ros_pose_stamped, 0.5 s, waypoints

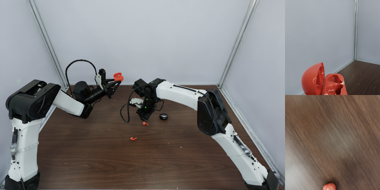R 380 -2 47, 18 18 -97, 84 -55 5, 26. L 479 135 216, 57 -79 21, -80 -59 -3, 20. Camera -169 2 654, 77 0 -63, 0 -100 0
right_pose: {position: {x: 0.3803, y: -0.0020, z: 0.0474}, orientation: {x: -0.870, y: -0.475, z: -0.125, w: 0.038}}
right_gripper: {position: 0.0264}
left_pose: {position: {x: 0.4789, y: 0.1347, z: 0.2156}, orientation: {x: 0.555, y: -0.293, z: 0.699, w: 0.343}}
left_gripper: {position: 0.0198}

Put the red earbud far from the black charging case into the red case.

right_pose: {position: {x: 0.3676, y: -0.0092, z: 0.0525}, orientation: {x: -0.861, y: -0.498, z: -0.090, w: 0.051}}
right_gripper: {position: 0.0267}
left_pose: {position: {x: 0.4830, y: 0.1313, z: 0.2049}, orientation: {x: 0.565, y: -0.293, z: 0.689, w: 0.347}}
left_gripper: {position: 0.0092}
